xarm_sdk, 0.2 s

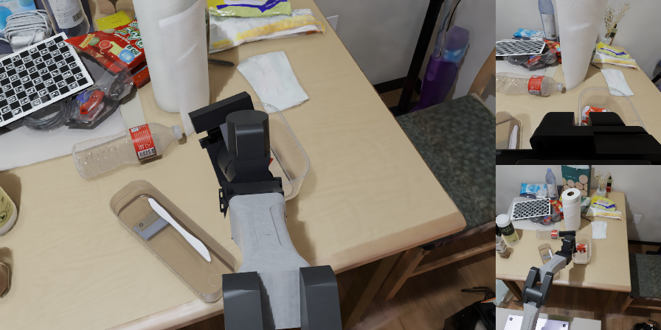R 623 -128 70, 87 0 -49, 6 -99 11, 1. Camera 150 2 748, 54 -19 -82, -33 -94 0
arm.set_servo_cartesian([622.8, -127.9, 70.1, 167.3, -60.0, 14.7])
arm.set_gripper_position(11)

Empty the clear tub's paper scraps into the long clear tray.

arm.set_servo_cartesian([624.5, -129.2, 100.0, 164.9, -62.4, 16.8])
arm.set_gripper_position(0)
